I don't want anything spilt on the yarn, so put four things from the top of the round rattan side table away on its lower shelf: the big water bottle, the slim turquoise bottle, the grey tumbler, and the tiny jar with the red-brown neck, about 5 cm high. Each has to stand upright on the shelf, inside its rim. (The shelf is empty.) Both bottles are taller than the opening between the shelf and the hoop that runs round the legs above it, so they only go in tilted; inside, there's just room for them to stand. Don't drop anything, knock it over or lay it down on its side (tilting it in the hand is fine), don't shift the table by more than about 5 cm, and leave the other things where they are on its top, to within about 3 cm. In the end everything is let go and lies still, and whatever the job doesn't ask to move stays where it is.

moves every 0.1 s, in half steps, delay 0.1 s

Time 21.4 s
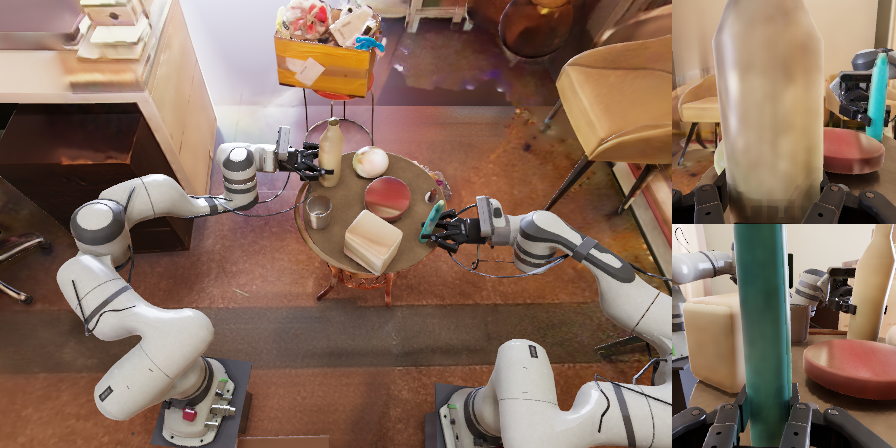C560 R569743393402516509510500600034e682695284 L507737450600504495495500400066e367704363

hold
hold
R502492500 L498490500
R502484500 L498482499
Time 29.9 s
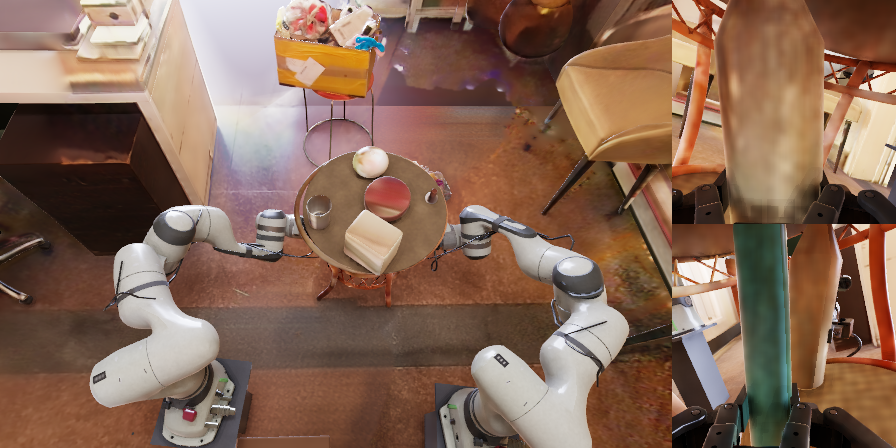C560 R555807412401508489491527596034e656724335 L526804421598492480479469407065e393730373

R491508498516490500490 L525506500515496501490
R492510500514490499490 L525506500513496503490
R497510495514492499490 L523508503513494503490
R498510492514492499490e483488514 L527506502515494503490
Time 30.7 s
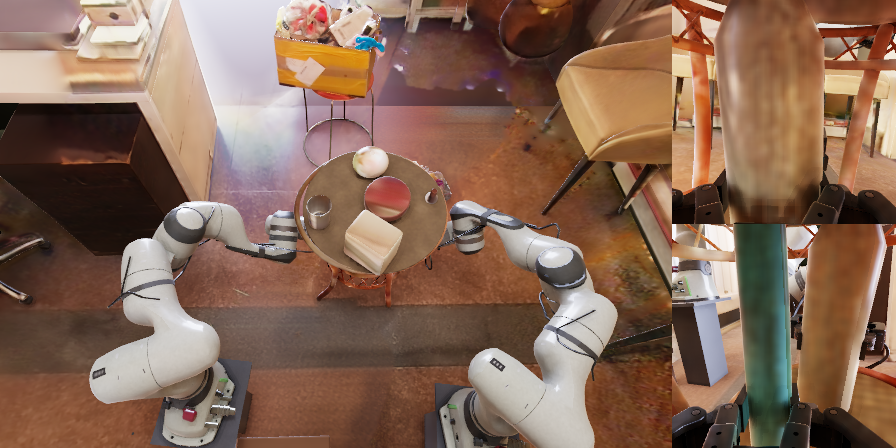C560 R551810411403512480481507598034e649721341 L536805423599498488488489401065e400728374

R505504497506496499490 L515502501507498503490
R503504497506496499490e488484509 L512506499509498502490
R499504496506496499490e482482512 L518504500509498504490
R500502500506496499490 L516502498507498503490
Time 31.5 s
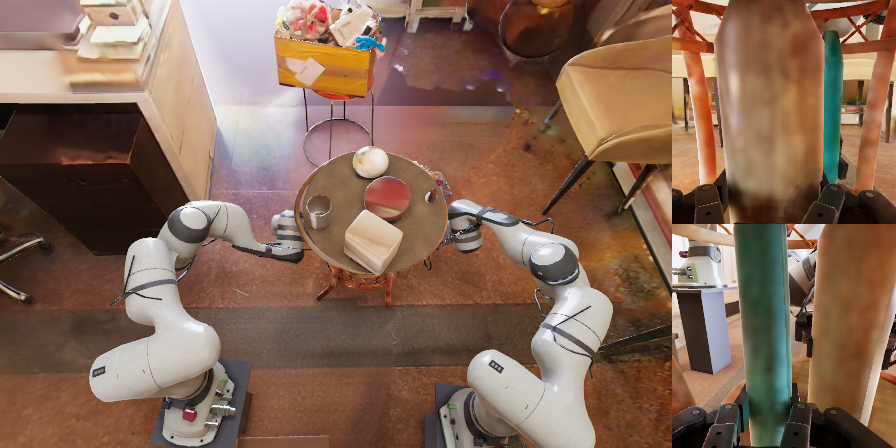C560 R550813409404515476476501597034e646720343 L541807424600503492492498400065e403728375

R502506501 L505510497
R504500501e493490506 L503504497
R504500501e493490506 L501502496
R504500501 L499502496
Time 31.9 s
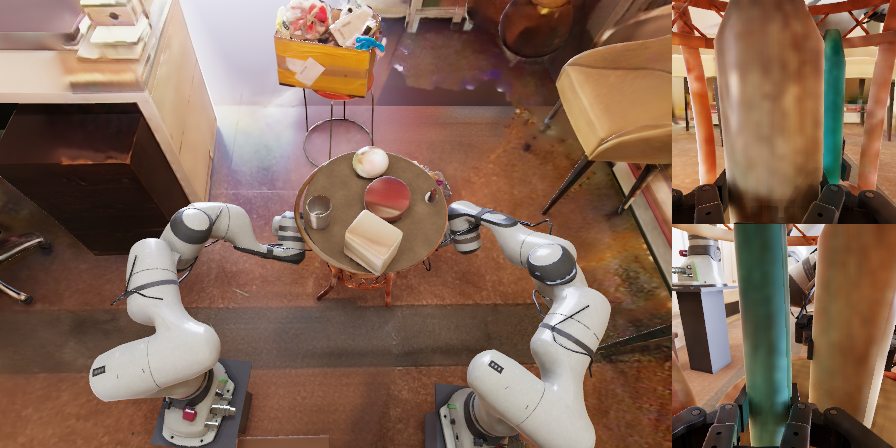C560 R550815409404515476476501597034e645721344 L542808425600504492492499400065e404729375

R504500501 L499502496
R504500501
R504500501
hold
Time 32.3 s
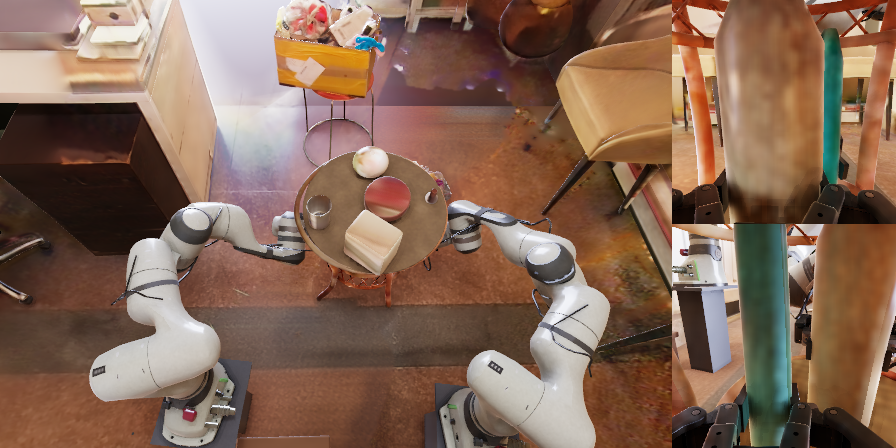C560 R550815409404515476476500597034e644720344 L542808424600504491491499400065e404729375

hold
hold
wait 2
R500500500502500500524 L500500500502500501523
R500500500502500500524 L498500500502500501523
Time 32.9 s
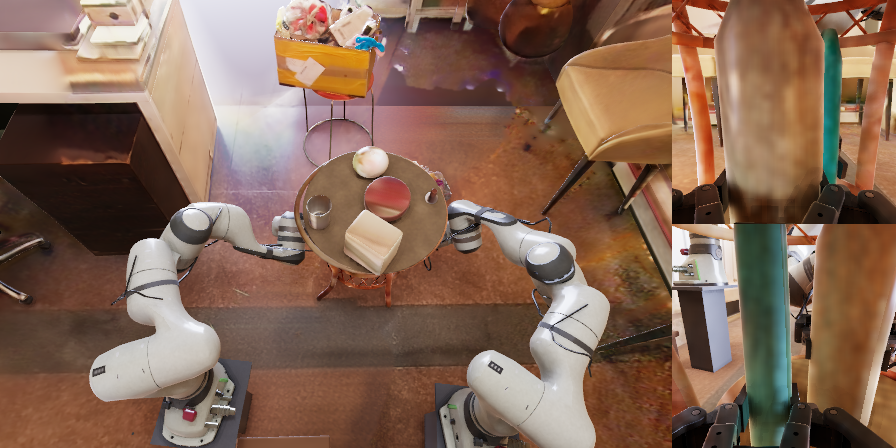C560 R550815409404516476476500597034e644720344 L542808424600503491491499400065e404729375

R502500500500500498524 L498500500500500500523
R502500500500500498516 L498504499500500502516
R502500501500500500508 L495508497500500502507
L494506499
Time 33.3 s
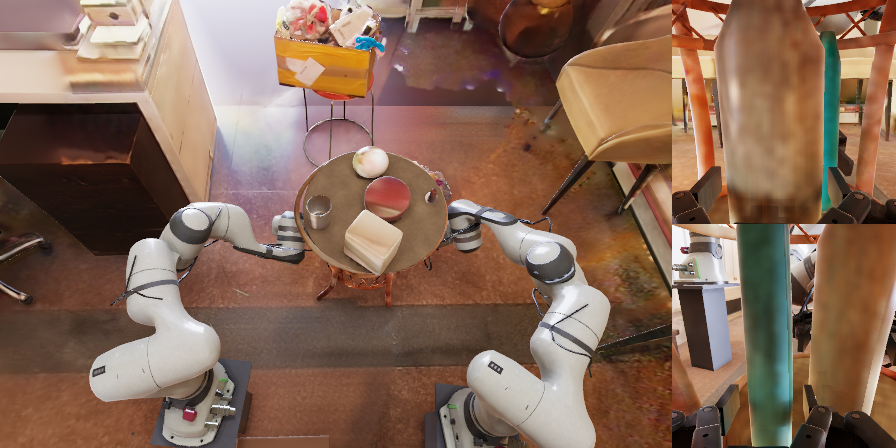C560 R551815409404516476475500597058e644720344 L542808424600503491491499400089e403729375

R506500501 L484502502
R511500504 L476502502
R518500506 L459500501
R522498507 L449500500
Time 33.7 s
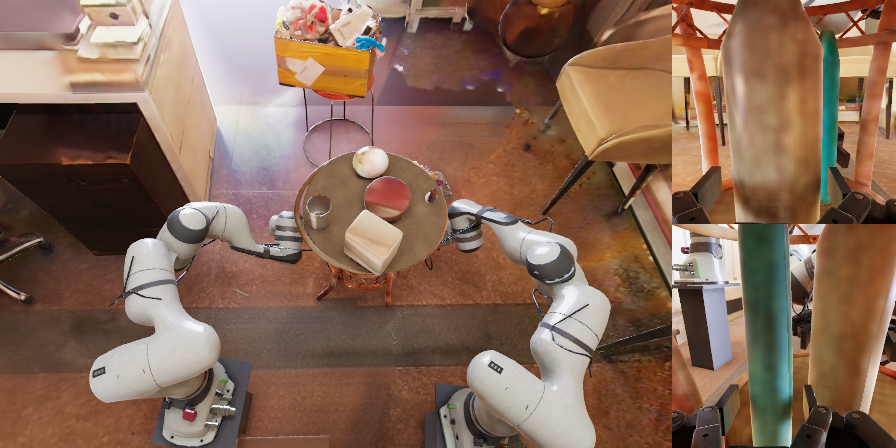C560 R552815410404516476476500597058e645720344 L538808425600504492492500400089e401728374

R537498508 L436500497501502504500
R547498509 L431500494499502506500
R561488514500502500500 L431496494500502508500
R563480516 L432494491499504506500
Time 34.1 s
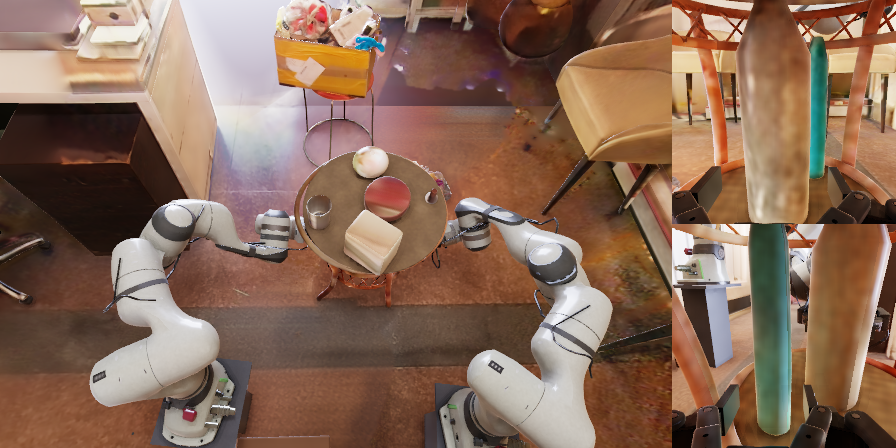C560 R558814411404516476476500597058e646720343 L527809425599506491491499400089e393724374

R541484507 L459496493e467488491
R538478505500502498500 L459492493499502502500e465486490
R543472508499504496500e515470492 L449488494499500504500
R549468509 L445484495
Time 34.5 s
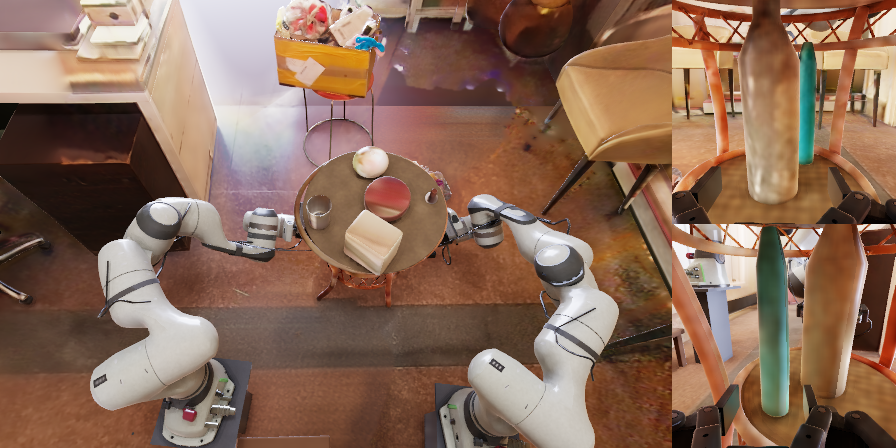C560 R568811414404516478477500597058e649718341 L516807424599509490490499401089e386719372

R547462507500504500500 L443474493499498504500
R537468508500506500500 L448476488
R541460509500506498500 L440472490499498504500
R554442510500508498500 L426452491499496504500
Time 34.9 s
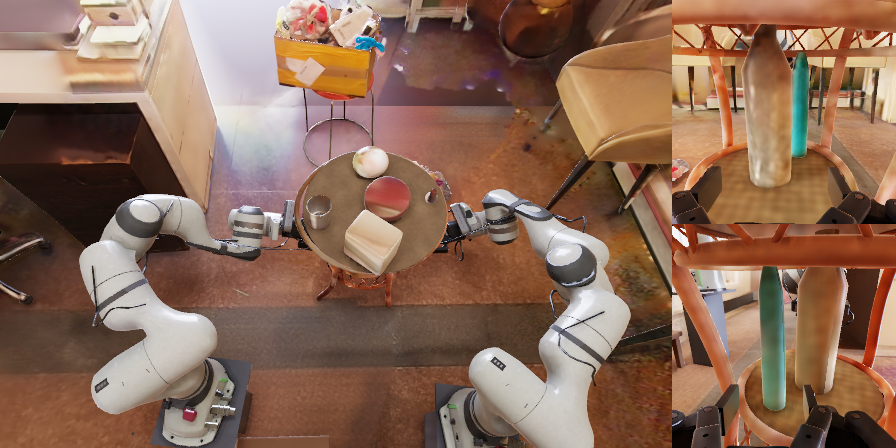C560 R579803416403518482482500598058e653711338 L503802423599512491491498400089e376710368

R554432512500508498500 L421440486499494504500e427446452
R554426510500510498500 L422426484499494502500e423440442
R551424508500510498500e533450459 L424426485500492502500
R541424509499510496500e531452458 L434426483500494502500
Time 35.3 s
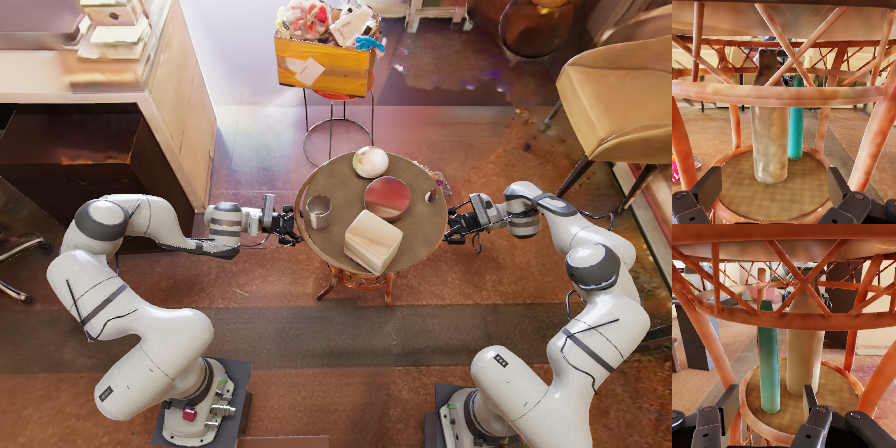C560 R590790419403519487487500599058e657702334 L489791421599514495495497400089e364700360

R539424509499510496500 L445418484499494504500
R530424507501510496500 L455414484499496504500
R525426509501510498500 L459414483500496502500e467438432
R516432506500508498500 L473418482e473452437
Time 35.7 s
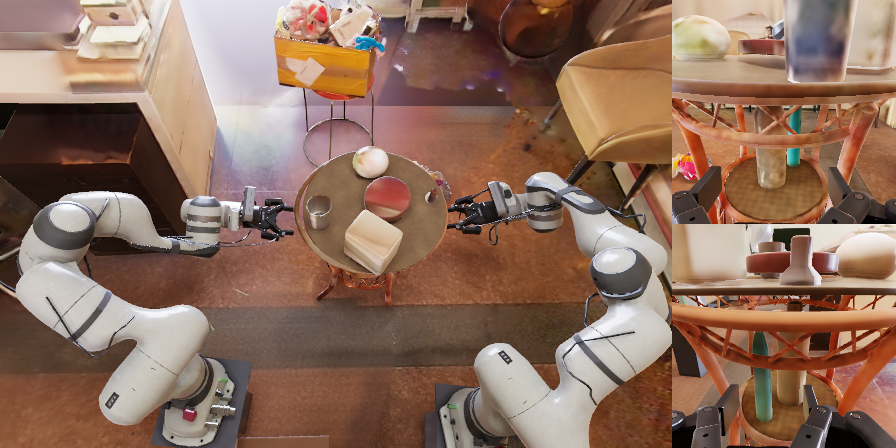C560 R599772422403522496496500600058e662690326 L475772418599516499499497400089e357682347

R514434507500508498500 L479426482500498502500
R508434506499508496500e508462465 L493432481
R505432505499508496500e508462463 L506428484501502504500
R501432504499508496500 L517426484502504501500
